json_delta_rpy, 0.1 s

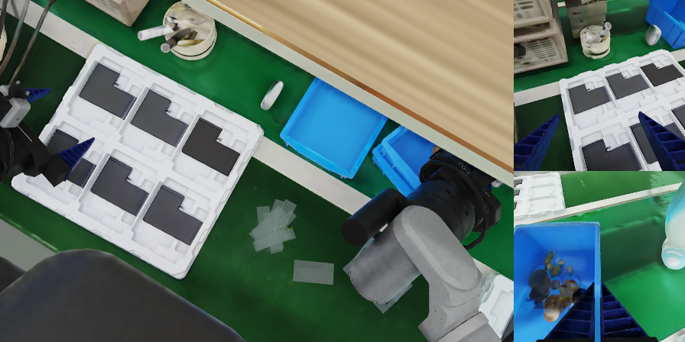R 498 -266 111, 76 -28 -58, -35 -94 0, 7. L 248 313 104, 78 -23 -58, -28 -96 0, 103. Camera 177 -64 1038, 15 9 -98, 51 -86 0

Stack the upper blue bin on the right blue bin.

{"right": {"position": {"x": 0.1, "y": -0.6, "z": 0.3}, "rotation": {"roll": 0.2, "pitch": 0.1, "yaw": 0.1}, "grip": 0.29}}
